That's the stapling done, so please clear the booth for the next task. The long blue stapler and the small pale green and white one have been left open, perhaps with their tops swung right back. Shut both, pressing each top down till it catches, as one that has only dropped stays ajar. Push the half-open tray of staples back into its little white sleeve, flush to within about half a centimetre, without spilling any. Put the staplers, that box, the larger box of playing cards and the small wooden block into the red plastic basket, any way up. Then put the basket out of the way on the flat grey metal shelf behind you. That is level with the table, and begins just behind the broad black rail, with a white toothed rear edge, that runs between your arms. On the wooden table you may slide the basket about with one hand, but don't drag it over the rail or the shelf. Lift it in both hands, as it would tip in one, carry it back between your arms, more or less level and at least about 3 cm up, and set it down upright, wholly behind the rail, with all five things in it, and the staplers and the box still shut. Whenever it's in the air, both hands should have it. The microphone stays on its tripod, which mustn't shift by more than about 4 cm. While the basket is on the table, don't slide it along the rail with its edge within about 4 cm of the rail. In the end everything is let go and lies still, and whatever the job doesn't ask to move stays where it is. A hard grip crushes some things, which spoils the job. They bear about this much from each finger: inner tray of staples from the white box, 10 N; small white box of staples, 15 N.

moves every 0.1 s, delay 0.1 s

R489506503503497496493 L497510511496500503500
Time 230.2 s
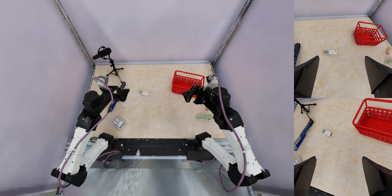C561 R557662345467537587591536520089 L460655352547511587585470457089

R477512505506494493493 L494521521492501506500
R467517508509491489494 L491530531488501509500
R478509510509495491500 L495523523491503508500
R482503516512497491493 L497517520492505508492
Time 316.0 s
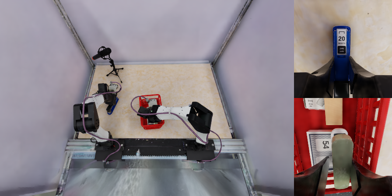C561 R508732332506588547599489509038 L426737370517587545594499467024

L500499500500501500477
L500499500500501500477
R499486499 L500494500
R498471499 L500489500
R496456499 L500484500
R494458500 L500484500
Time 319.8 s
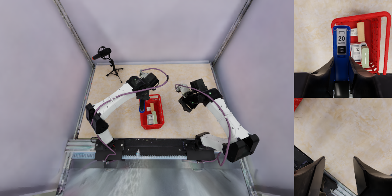C561 R559697340468590531566497575055 L488688354496587548600506496024

R509502496499487503500 L518494498505491501490
R505502496499488503500 L515494498505492501490
R501502496499489503500 L511494500505493501490
R501502496499490504500 L508493499505494501490
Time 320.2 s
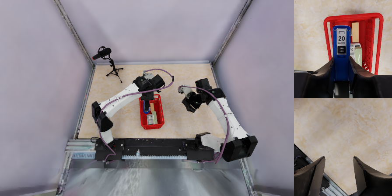C561 R564698340465589528558497581055 L494689352493587549600507501024

R501502496499492504500 L508492500505495501490
R501502495498493504500 L509492500505495501490
R500502495498493503500 L509493500505495501490
R498501495498494503500 L506493500504496501490
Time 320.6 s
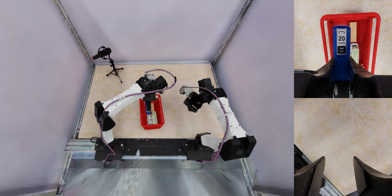C561 R566699341464589527554497584055 L497689352492587549600507504024

R496500495498495503500 L503493501504496501490
R495499495498496504500 L500492501504497501490
R495499496498497504500 L500491502505497501490
R495498496499498504500 L500491502505498501490
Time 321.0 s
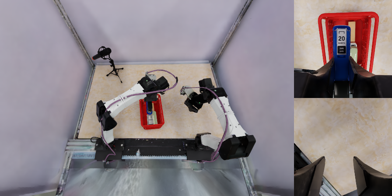C561 R567699340463589525551497586055 L498689351491587549600507505024

R494498496499498503500 L500491502505498501490
R495498497499499503500 L500493502504498500490
R496498497 L500495501503498500490
R497498499 L499498501
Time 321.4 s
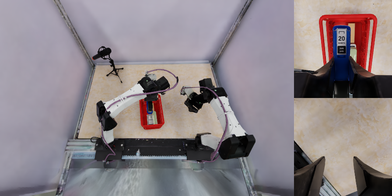C561 R566699340461589523550500586055 L498688352490585552599507507024

R498498500
R499498500
R500498501
R501498501
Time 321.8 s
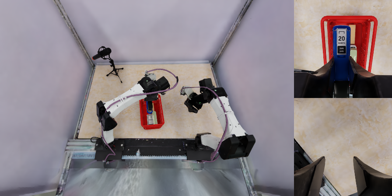C561 R566699339460589523550501586055 L498687352489584553599508508024

R501498501
R501498501
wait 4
L501516499497500500490
L501531498495500500490
L501542497493500500490
L499550497494500499490
L501548498496500497490
L501545500498500495490
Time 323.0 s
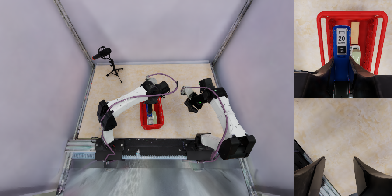C561 R566699339460588523550500586055 L497701350485586548599513507024

L501541502500500494490
L502538503501500493490
L501535504501500493490
L500535503501500493490
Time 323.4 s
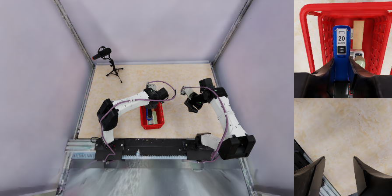C561 R566699339460588523550500586055 L496715350484587547599514507024

L500537504501500493490
L500532503501500494490
L501526503500501494490
L502521503500501495490
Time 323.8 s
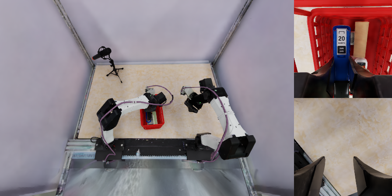C561 R566699339460588523550500586055 L496726350486587548599512508024

L501516502499501496490
L498512500499500497490
L497509499
L495509498
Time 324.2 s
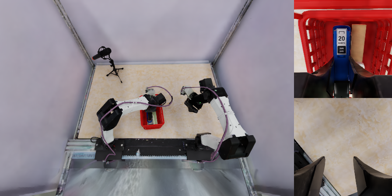C561 R566699339460588523550500586055 L497728351489586550599508508024

L495508498497500500490
L494507498497500500490
L495506498497500500514
L496505498498501500511
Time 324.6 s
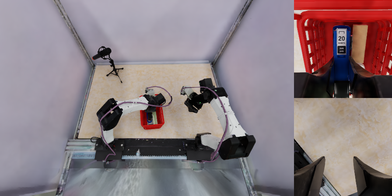C561 R566699339460588523550500586055 L496729351489586549599508508024

L498502498498501500511
L500501498
hold
hold
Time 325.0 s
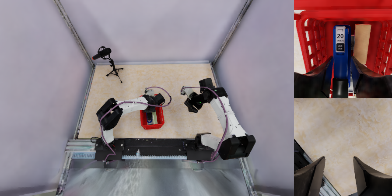C561 R566699339460588523550500586055 L496731350489587548599508508034

hold
L500484500
L501469500
L503454500
L505453502
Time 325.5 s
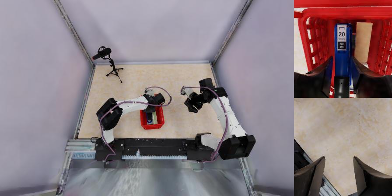C561 R566699339460589523550500586055 L496729350488588547599509507034

L503449500
L500450497
L500446496
L500453496
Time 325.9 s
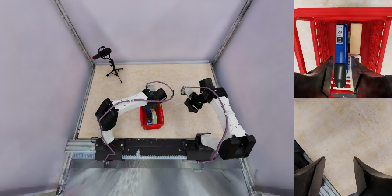C561 R566699339460589523550500586055 L498716352490587547599508507034

L499453498500505500500
L497455499499510501500
L497462499500510501500
R486500494500496501500 L499468501500513500500
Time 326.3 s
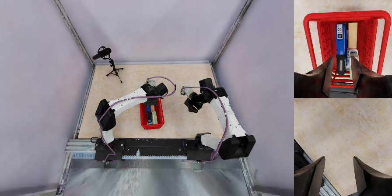C561 R566699339460589523550500586055 L499704352492588548600507503034

R472500488501492501500 L497479502500515500500
R459500483501488502500 L498483504499518500500
R468501487501492502500 L500484504500514498500
R470505488500494502500 L503485506501515497505
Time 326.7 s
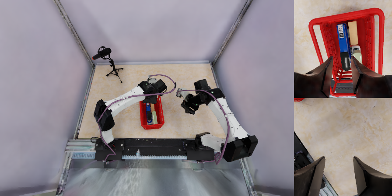C561 R558697336457588520541500591055 L498700353497588546599509490034

R469508488500494501500 L506486507502517496505
R460508485500491501500 L506486508502519496500
R469507488500493501500 L505488507502515496500
R470506490501494502500 L505491506501516497516
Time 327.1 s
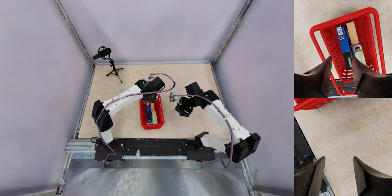C561 R547697331454587515531500595055 L498698355504589546597508476038

R468507490501494502500 L505493506501517497516
R459508486501491502500 L505494507501519497512
R467508489500493501500 L505493505501515497500
R468509491500494501500 L506492506501516496500
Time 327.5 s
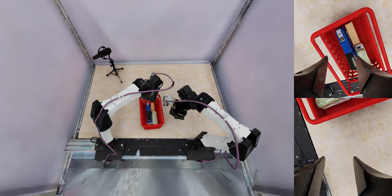C561 R538697326451586511522500598055 L498698357511589543592507462054

R465507492500494502500 L507491506501518496500
R456506487501491503500 L507491508501520496500
R465504491501493503500 L506491506502515496500
R464501493502494504500 L507491506502516496500
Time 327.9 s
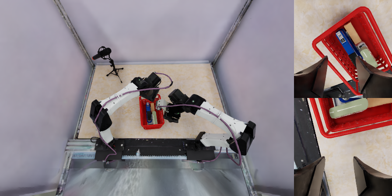C561 R528699321451587505512502599055 L498698359517590539586506449054

R460498494503493505500 L508491506502518495500
R451498489503490506500 L508491508502520495500
R460499493503492505500 L507491507502515495500
R461500493503493505500 L508491506502516495500
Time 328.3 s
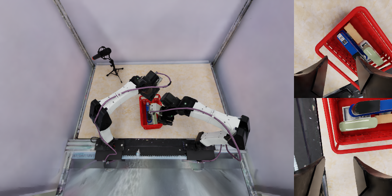C561 R518700317450586500503502600055 L497698360523590536578505437054

R460500493503492506500 L509491506501518495500
R455500490503490506500 L509491508501519495500
R460501491502492506500 L509491508502516495500
R472499496502495505500 L511492510502520495500
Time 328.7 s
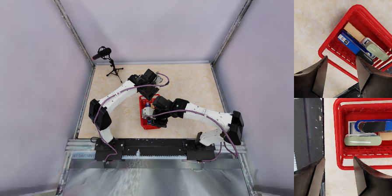C561 R509702314449586496494502600055 L497698361529591531568503427054

R482496500502498505500 L513494511501524495500
R488495501502499505500 L513497514500529495500
R489496501502499504500 L512502515499531496500
R491497501501499504500 L511508511498532498500
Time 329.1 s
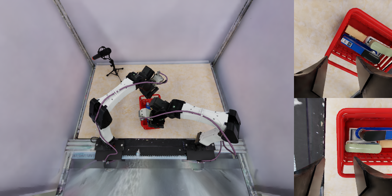C561 R505702313448585495492501600055 L497697365537589526553503415054

R491497500501499504500 L510509506498530498500
R492498500501499503500 L510507503498526498500
R494498500 L510505502498523497500
R497499499 L509503503498520497500
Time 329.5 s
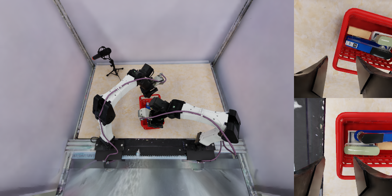C561 R504701313446584496491500600055 L498700368541590514530501405054

L509504504498519497500
L508506503498518497500
L508505501497514497500
L508502499497510497500
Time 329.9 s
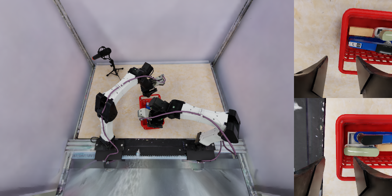C561 R503701313445584496491499600055 L498702370543590507515501401054

L508499498498506497500
L508498498498504497500
L507498498498503497500
L507498498498503497500
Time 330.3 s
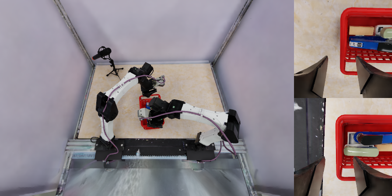C561 R503701313445583496491499600055 L498703370543590505510501400054

L507498498498502497500
L505500499
L502501499
hold
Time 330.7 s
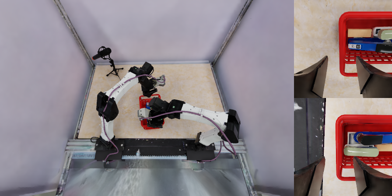C561 R503701313445583496491499600055 L500702370545589503508499400054

hold
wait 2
R500515499 L499514502
R500530498 L499529503
R500533497 L499533503
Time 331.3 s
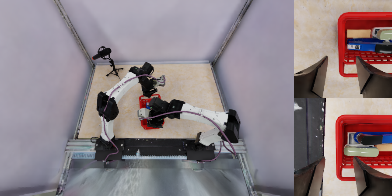C561 R503702313445583496491499600055 L500703370546589502508498400054

R502536497 L499533502
R499528499 L501525504
R497519501 L502518505503500499500
R499514501 L501513503
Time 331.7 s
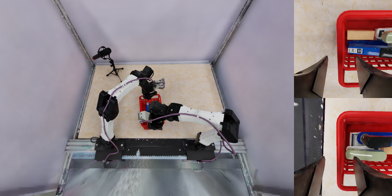C561 R503710312446584495491500600055 L500712369545589501508497400054

R499509501 L501507503
R501508500 L500506502
R503508499 L499506500
R503509499 L498507500
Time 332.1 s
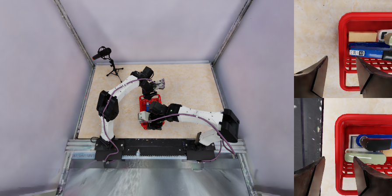C561 R502711313445583496491499600055 L500713370546589502508498400054

R504508499 L498506499
R502504500 L499503500
R500501500500501500460 L499500500501500500460
R500500501500501500460 L499499501501500500460
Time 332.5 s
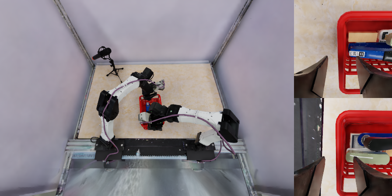C561 R503713313445584495491500600050 L500714370545589501508498400050

R500500501500501500460 L499499500501500500460
R501500500500501500483 L499498500500500500483
R501500500500501500489 L499498500500500500489
R501500500500500500490 L499497500501500500490
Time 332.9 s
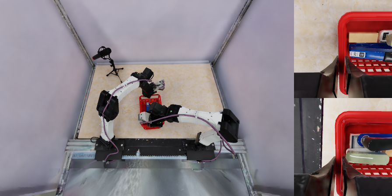C561 R503713313445583496491500600011 L500715370545589502508498400011

R501500500500500500490 L499497500501500500490
R501500500500500500490 L499498500500500500490
R501485500 L499483500
R501471500 L499468500
R501456500 L499454500
R501444500 L500441501
R502439499 L500439499
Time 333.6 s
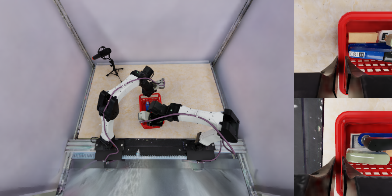C561 R502708313445584496492500600011 L500709370545589502508498400011

R503440498 L500441498
R503455497 L501458497
R503470497 L500474496
R503484496 L500488496
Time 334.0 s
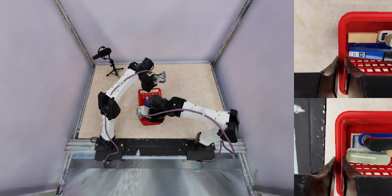C561 R502694314445583496492499600011 L500694371545589503508499400011

R502488497 L501493497
R502488497 L501493497
R502488497 L501493497
R502489497 L501493498
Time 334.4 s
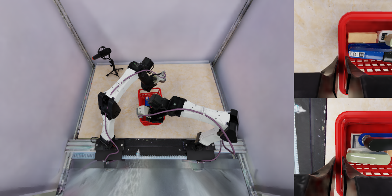C561 R502693313445584496492500600011 L500694371545589502508498400011

R502492499 L501494499
R501495500 L501497500
R501497500
R501498500
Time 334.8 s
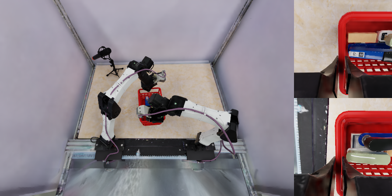C561 R503692313445584495491500600011 L500692370545589502509497400011

R501498501
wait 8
R501499490 L501500490
R501499479 L501500479
R502499465 L501500465
R501500455 L499496457503500500490
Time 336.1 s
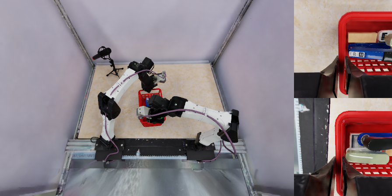C561 R503691310446584495491500600011 L500694367545589498508494401011

R501501454 L499490457506499499490
R500503456 L499488459508499499490
R498505457 L499490460508499499490
R497506458500503501490 L499492461507499499490
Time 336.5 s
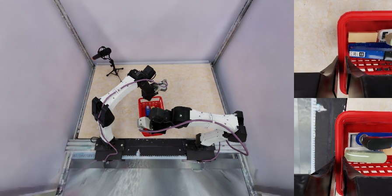C561 R505689293446584494489499599011 L501694350545589497508493401011

R496507457500503501490 L499494460507499499490
R496507456500503501490 L498495459506499499490
R496507456500503501490 L498495459506499499490
R495507455499503501490 L498496458505499500490
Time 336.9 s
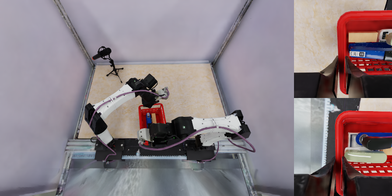C561 R506689281447584495489499599011 L502693338545589498508494401012

R495507454499504501490 L498496457505499500490
R494507454499504501490 L498497458505499500490
R492508453499504501490 L497498456505499499490
R491506452498504501490 L496498455504499499490
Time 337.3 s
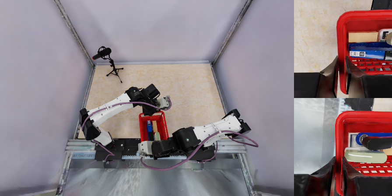C561 R507690267446584496488497599011 L503693324544590500508496400012

R491505451498504501490 L495498455503498499490
R491504450498504501490 L495498454503498500490
R491504449498504501490 L495499453
R492504451499504501490 L495500454502498499490
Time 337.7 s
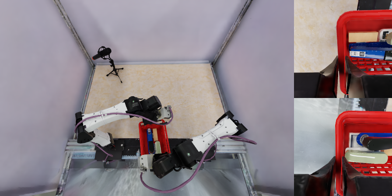C561 R507690253446584496489498599011 L503692310544590501507498400012

R492505450499503501490 L495500454502497499490
R493505450 L495500454502497499490
R494505451 L495500455502497499490
R494505450 L495501455501497499490
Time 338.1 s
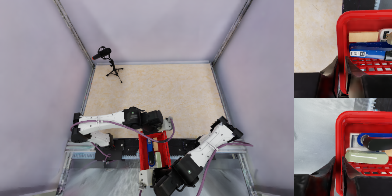C561 R506690239446584495489499599011 L503691296544590502506499400012

R493506450 L494502454501496499490
R493506451 L494502456501496499490
R494506451 L493502455501496499490
R494506451 L494503455500496499490
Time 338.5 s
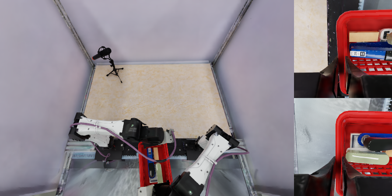C561 R506690224446584495489500599011 L503691281545589502505500400012

R495506452 L496503456500496500490
R496506451 L497503455500496500490
R498507450502502502490 L499502454501496500490
R499507461502501501490 L499501465501496500490
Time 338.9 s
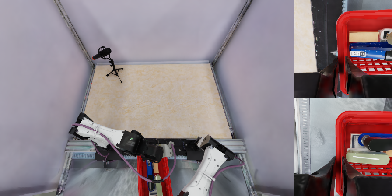C561 R505690209446584494490501600011 L502692267545589501505499400012

R499507466503501502490 L498501469502495500490
R499507469503501501490 L497500473502495500490
R499513473504501501490 L498505477502496500490
R498519477503501502490 L498512480501496500490
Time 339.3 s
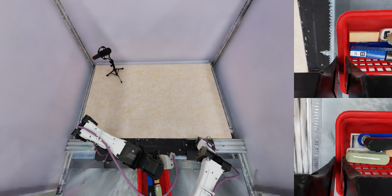C561 R505690198447584494491502600011 L502692256545589501505499400012

R499534487504501502490 L498526490501496500490
R499544492503500502490 L498536496501496499490
R498554494503501502490 L498547498501497499490
R497552494501500503490 L498548497500497499490
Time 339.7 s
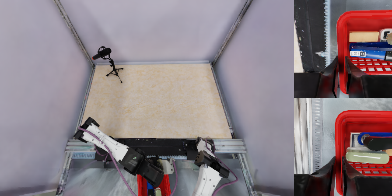C561 R505698196448585497491498600011 L502699253544590504506501400012

R497536491497500504490 L498539496499498498490
R497525490495500505490 L498532495498498498490
R497518490495500505490 L498525495498498498490
R498514490495500505490 L498522495
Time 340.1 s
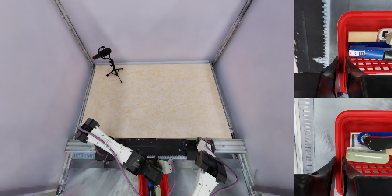C561 R505712197449586500491494599011 L502710254544590505508502400011

R498513490495500505490 L498521495
R498515490495500504490 L498522495
R498515492497500504490 L497519496
R499515494 L497515497
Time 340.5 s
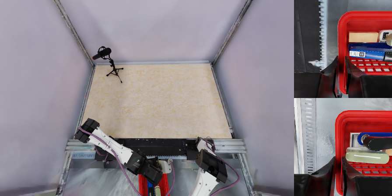C561 R505714196447585497491498600011 L502714253545589504508500400011

R499516495 L496512498
R499516495 L496511498
R499516495501499502535 L496511498501499500535
R499516495501499502535 L496511498501499500535
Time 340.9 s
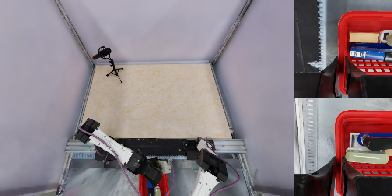C561 R505714195446584496492499600012 L502715253545589503508500400012

R500515496501499501531 L497510498501499500532
R499512499 L498507502
R497509502 L501504504500497500500
R497508503 L501502504500497500500
